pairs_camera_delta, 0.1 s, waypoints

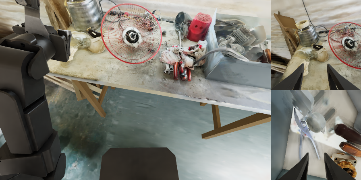R 631 -97 474, -11 51 85, -10 -86 50, 29. L -214 -164 343, 3 -70 72, 97 19 14, 44. Base. Camera 432, 0 -50 -87

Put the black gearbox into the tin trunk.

R: position x=+0 y=-15 z=-31 rotation rx=+7.3 ry=+2.4 rz=+0.2 grip=+1 | L: position x=+0 y=+0 z=+0 rotation rx=+0.0 ry=-0.4 rz=-0.3 grip=+1
